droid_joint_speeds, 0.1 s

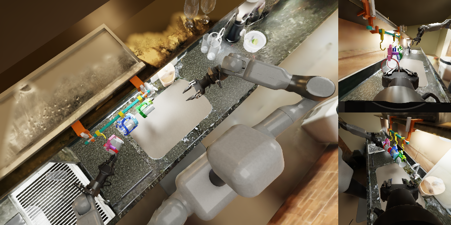R joints 123 19 -154 117 72 -22 -53, 389 -187 267, 20 67 -71, 96 -28 1, 49. L joints -35 10 91 -98 -71 -21 58, 382 306 189, 44 -88 -20, -89 -45 1, 8. Camera 132 133 1272, 23 -18 -96, -62 -79 0

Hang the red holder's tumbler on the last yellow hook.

[0.00, 0.00, 0.00, 0.00, 0.00, 0.00, 0.00, 0.45, 0.00, 0.00, 0.00, 0.00, -0.01, 0.00, 0.00, 1.00]
